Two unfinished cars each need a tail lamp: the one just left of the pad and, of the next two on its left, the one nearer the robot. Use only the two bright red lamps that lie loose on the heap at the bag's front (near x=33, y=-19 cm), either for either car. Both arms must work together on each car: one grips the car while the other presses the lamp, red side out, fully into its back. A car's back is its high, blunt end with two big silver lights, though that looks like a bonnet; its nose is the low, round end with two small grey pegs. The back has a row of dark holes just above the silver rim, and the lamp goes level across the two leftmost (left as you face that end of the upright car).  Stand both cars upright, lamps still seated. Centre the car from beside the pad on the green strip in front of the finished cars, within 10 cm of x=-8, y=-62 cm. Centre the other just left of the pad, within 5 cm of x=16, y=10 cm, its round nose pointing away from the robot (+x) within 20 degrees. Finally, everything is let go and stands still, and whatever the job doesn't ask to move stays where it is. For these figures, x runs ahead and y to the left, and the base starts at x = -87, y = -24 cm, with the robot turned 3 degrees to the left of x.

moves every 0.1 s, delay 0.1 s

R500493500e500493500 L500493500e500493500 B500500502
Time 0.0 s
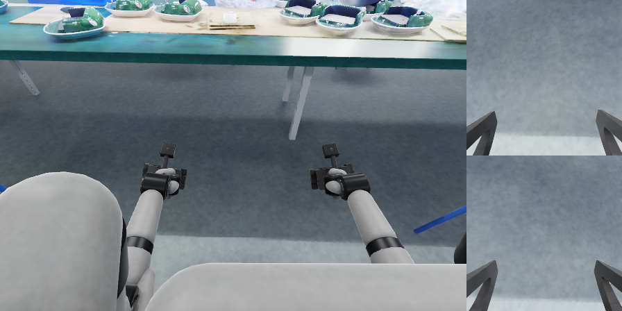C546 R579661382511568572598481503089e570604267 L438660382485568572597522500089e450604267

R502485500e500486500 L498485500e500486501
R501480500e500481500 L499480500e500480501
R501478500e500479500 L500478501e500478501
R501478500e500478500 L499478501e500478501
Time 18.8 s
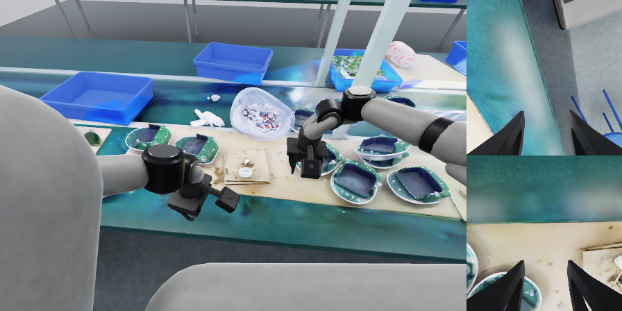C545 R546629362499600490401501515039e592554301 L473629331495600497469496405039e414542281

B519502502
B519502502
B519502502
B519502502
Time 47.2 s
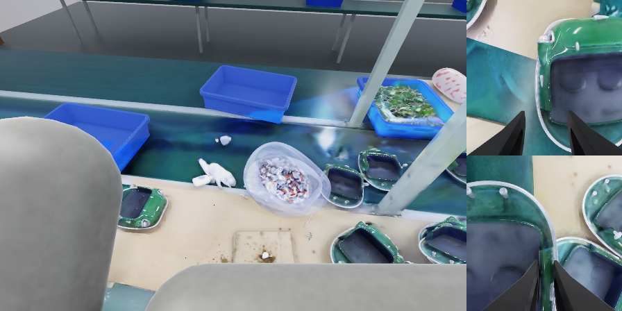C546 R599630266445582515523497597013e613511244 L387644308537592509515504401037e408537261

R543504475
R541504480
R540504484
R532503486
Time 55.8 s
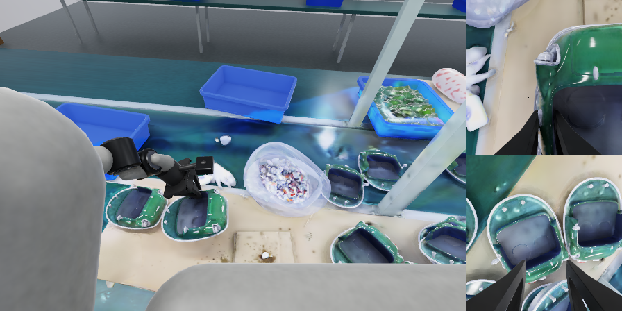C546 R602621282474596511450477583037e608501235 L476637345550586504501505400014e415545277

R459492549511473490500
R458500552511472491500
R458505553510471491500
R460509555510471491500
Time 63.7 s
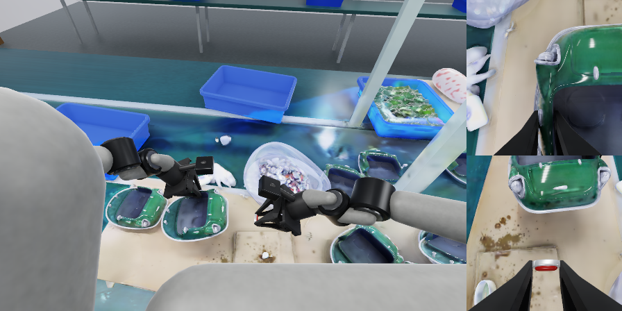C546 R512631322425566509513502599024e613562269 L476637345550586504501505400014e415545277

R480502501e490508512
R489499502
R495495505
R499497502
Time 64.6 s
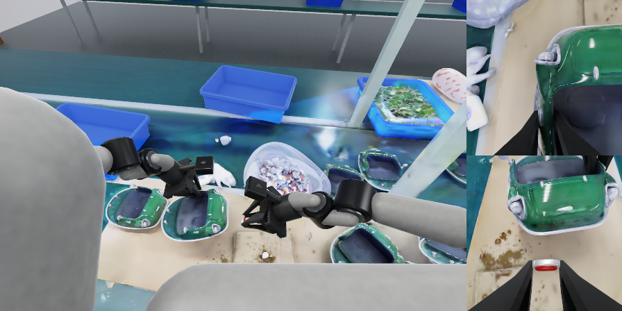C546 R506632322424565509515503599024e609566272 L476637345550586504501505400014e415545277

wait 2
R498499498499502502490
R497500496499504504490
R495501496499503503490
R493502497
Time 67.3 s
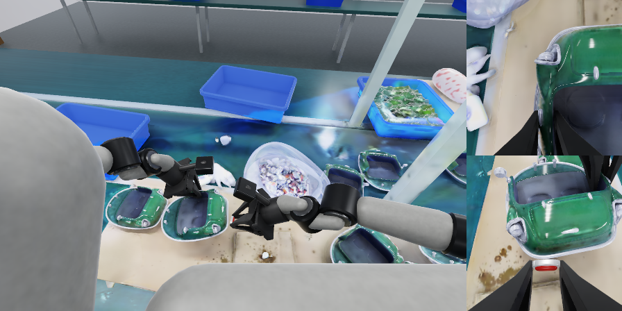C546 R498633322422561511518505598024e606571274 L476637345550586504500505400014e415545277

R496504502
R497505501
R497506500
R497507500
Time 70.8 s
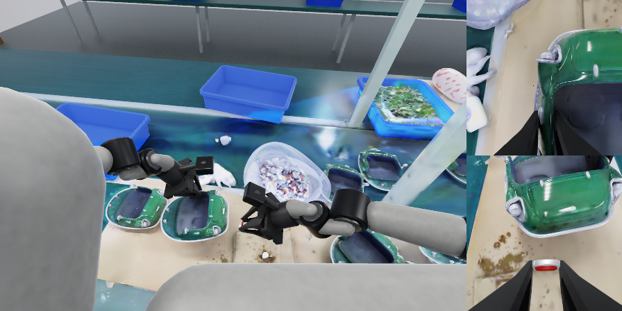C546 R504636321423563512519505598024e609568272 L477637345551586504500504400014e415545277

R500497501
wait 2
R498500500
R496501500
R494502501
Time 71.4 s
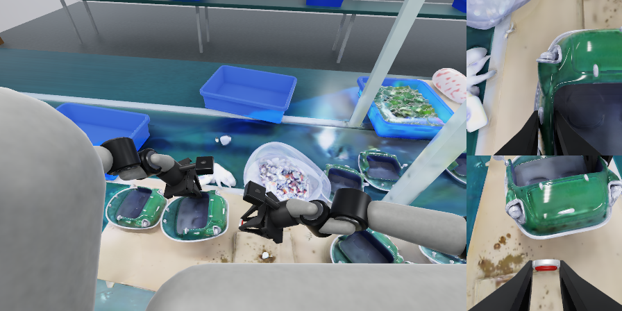C546 R504635321423562512519505598024e608568272 L477637345551586504500504400014e415545277

R491502502
R492503502
R493504501
R493504501
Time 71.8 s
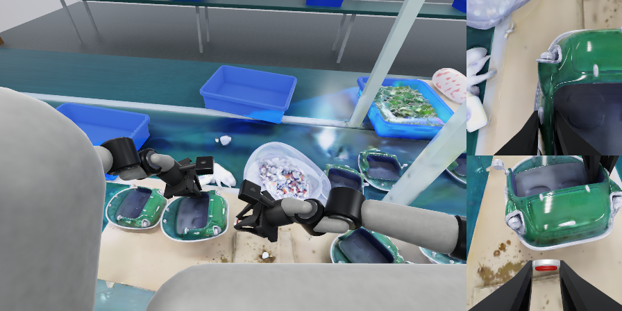C546 R501635322422561512519505598024e607570273 L477637345551586504500505400014e415545277

R494505500
R496504500
R499503500
R501503500
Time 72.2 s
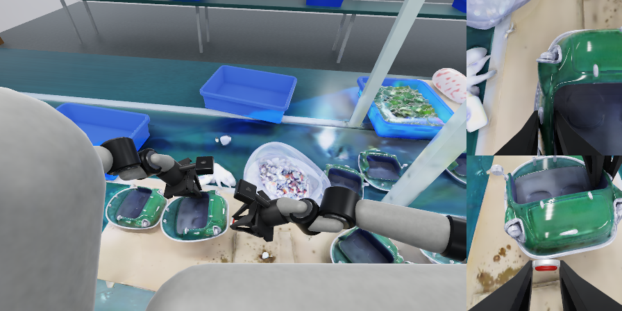C546 R499635322422561511519506598024e606572274 L477637345551586504500505400014e415545277

R501503500
R501503500
R501503500
R500502499
hold
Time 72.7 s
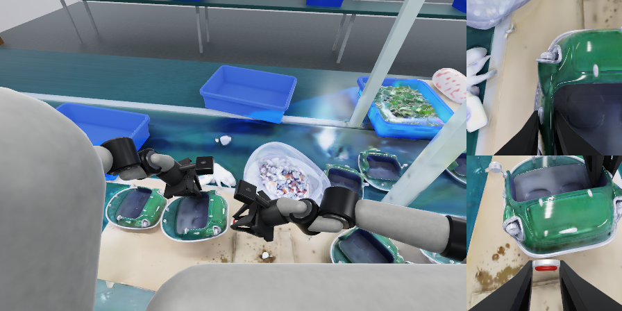C546 R499636322422562511518505598024e606572274 L477637345551586504500505400014e415545277

hold
hold
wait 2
R498501500
R497502501
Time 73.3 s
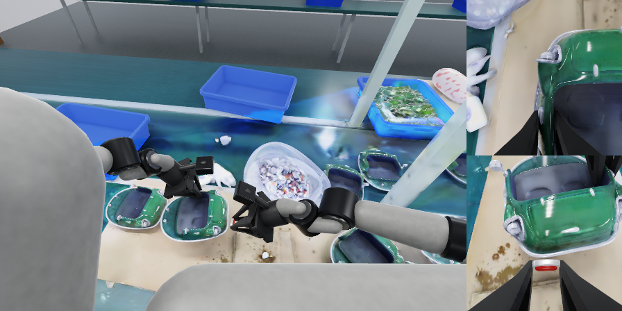C546 R499636322422562512519505598024e605572274 L477637345551586504500505400014e415545277

R495501501
R494500501
R493500501
R493501501
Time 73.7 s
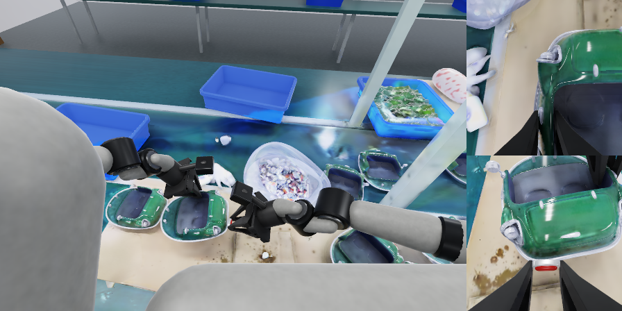C546 R497637322422562511519505598024e604574275 L477637345551586504500505400014e415545277

R493501501
R491501501
R493500501
R497499500
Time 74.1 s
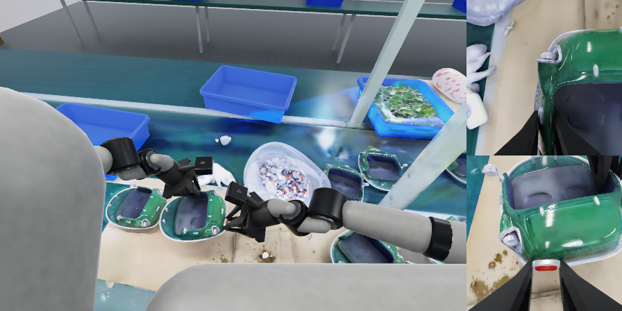C546 R495638323423562512519505598024e602576275 L476638345550587504501505400014e415545277

R499498500 L502498499
R499498500 L502498499
R498498500 L502498500
R498498500 L502498500
R499498500 L502498500
R499498499 L502498499
R499498499 L502498499
R499498500 L502499499
L502499499
L502499499
L502499500
L502499500
L502499500
L502499500
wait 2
R500499500500500500514
R500499500500500500512
R500499500500500500511
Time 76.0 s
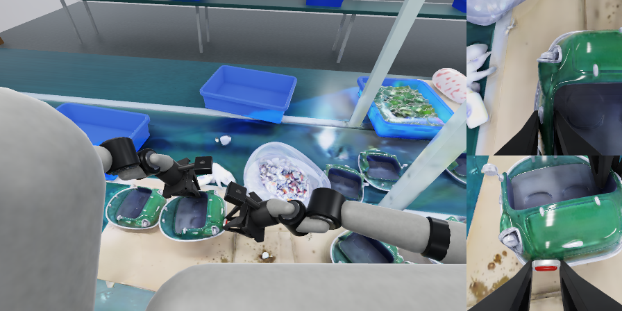C546 R495638323423562512519505598033e602576276 L476637345550586504501504400014e415545277

hold
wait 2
R505498498
R510497498
R520494496500499500505
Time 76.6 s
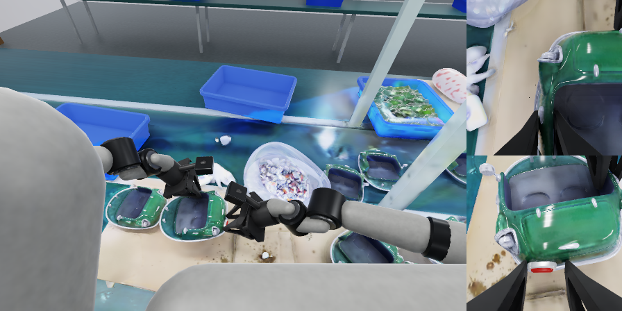C546 R495638323423562512519504598034e603575275 L477637345551586504500504400014e415545277

R527492496 L495500500
R533488496499500499505 L492503498500505502490
R534481498 L493505496500512503490
R531472501 L493508494500518503490
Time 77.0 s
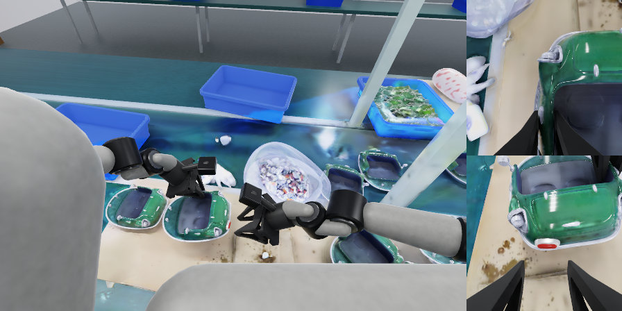C546 R503634320422562511518506598039e608568272 L478637344552586501494505400014e416545278

R528469502 L497507493501522502490
R522471502 L498508492501524502490
R518474503 L498511490500525503490
R512486502e504474500 L498511490500525503490
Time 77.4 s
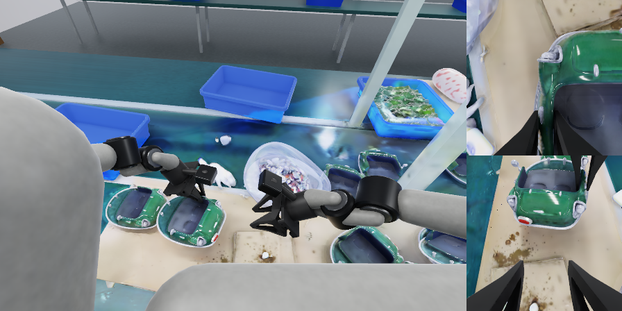C546 R512622319422562511518506598040e614555269 L479639341547587484457507410014e418549281

R507494503e500481504 L499510490500525503490
R505500502 L498510490500525503490
R503498504 L498511490500525502490
R502498503 L499511490500525502490
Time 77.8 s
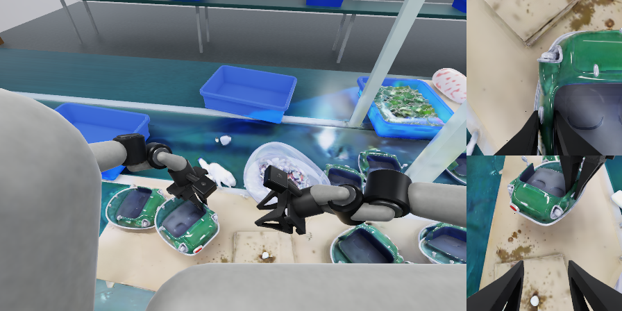C546 R513621319422562510517506598040e615550270 L479642337538588471430507429014e422553285

R502498502 L499511489500525503490
R503499502e499490504 L501511486501525503490
R502499502e498489504 L501511485501525502490
R501498503 L501511482500525502490
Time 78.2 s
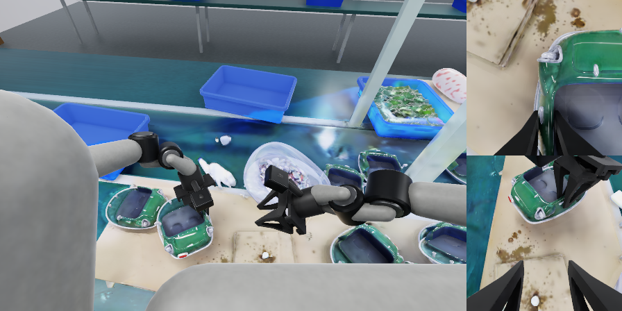C546 R514621319423562510518506598040e615548270 L481646331521589460406507465014e428558291

R499497502 L501511481500524503490
L501512483500520503490
L499513485500517503490
L496514490500510503490
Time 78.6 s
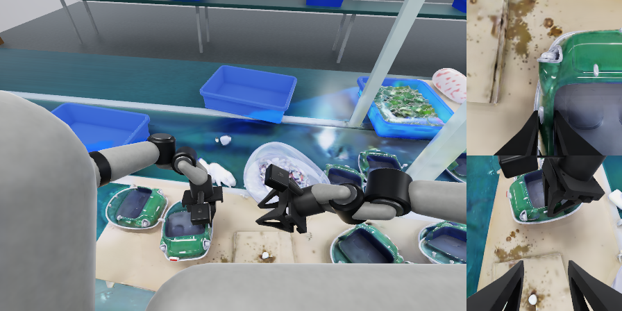C546 R514620320423562511518505598040e615547271 L483649326507590458400506495014e432562293

Re497491504 L496515492499505502490
Re497491505 L495513496
R501498502 L496511498
R500497503 L496506500500500501525
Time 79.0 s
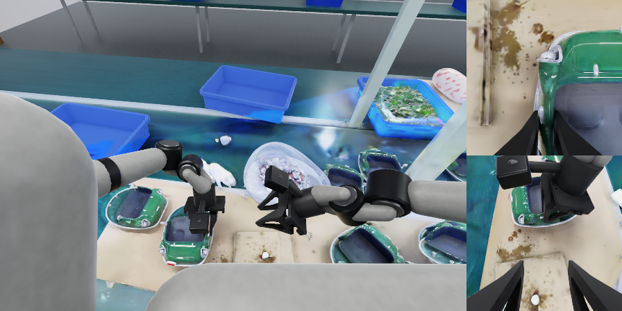C546 R514621319422562510518506598040e614546271 L482653323504590457400505500014e434565294

L496503500500499501525
L496503499500499501521
L496503499
L495503499
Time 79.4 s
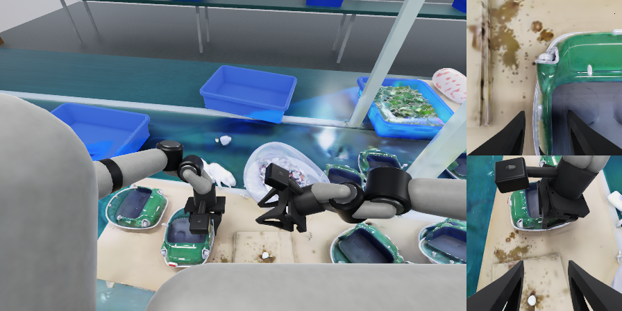C546 R514620320422562511518505598040e614546272 L482654323504590457400505501037e434566294

L495503499
L497502499
L498501499
L498501499
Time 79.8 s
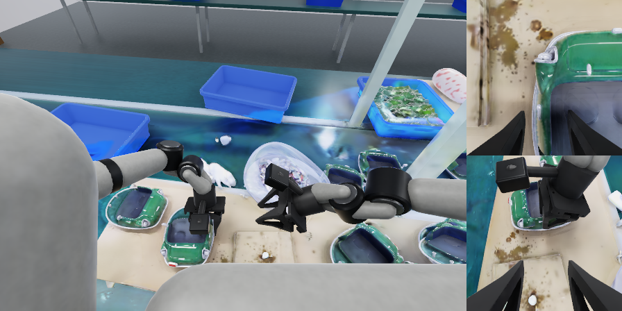C546 R514620320422562511518505598040e614545272 L482654323503590457400504501038e434565294

L498497501
L498492503
L498482506
L497475508
L496470508
L498468506e497470506
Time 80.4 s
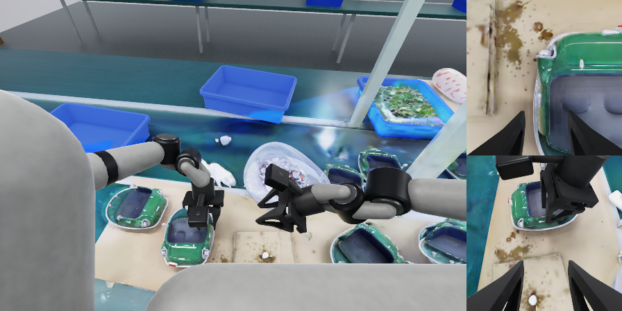C546 R514620320422562511518506598040e614545272 L482648325505590456400505499038e433561295

Re498493503 L498473504e499471505
Re498492504 L499476505
R500498502 L499486503
R500498502 L500494499
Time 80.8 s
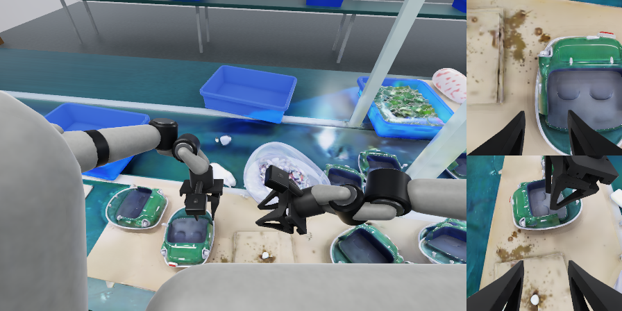C546 R514621319422562510518506598040e613544272 L481639327504590457400504500038e432553296

L500499498
L500498499
L500498499
L500498499
hold
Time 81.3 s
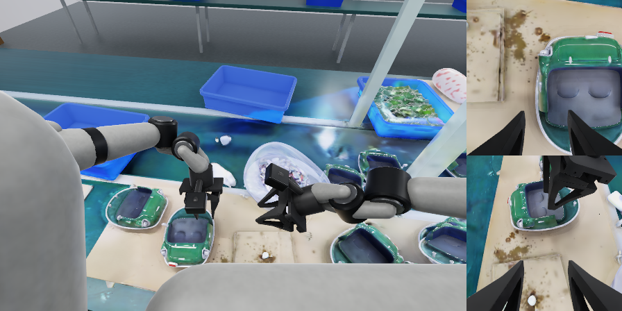C546 R514620320422562511518505598040e613544273 L481638327504590457400504500038e432552296

hold
hold
hold
hold
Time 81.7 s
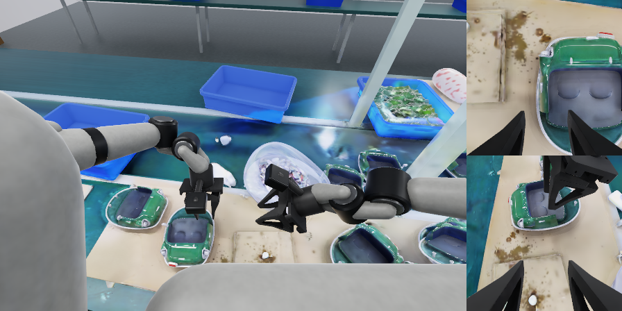C546 R514620320422562511518505598040e613544273 L482638327504590457400504500038e432552296

hold
hold
hold
hold
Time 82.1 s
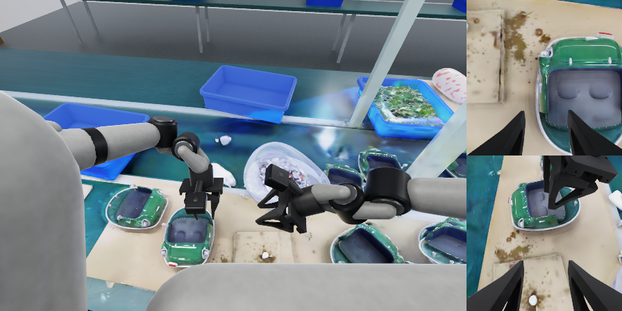C546 R514620320422562511518506598040e613544273 L481638327504590457400504500038e432552296

hold
hold
hold
hold
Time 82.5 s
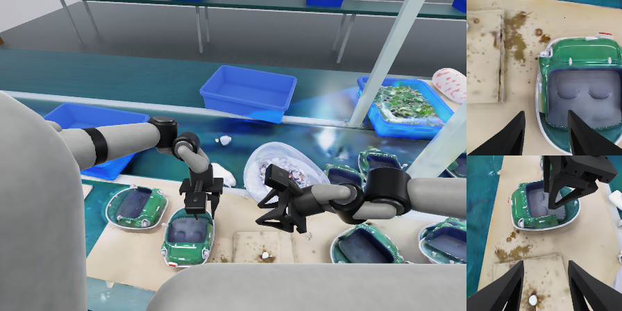C546 R514620320422562511518506598040e613544273 L481638327504590457400504500038e432552296

hold
hold
hold
hold
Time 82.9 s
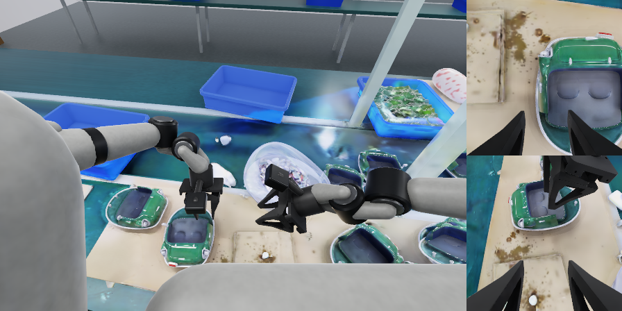C546 R514620320422562511518506598040e613544273 L481638327504590457400504500038e432552296

done
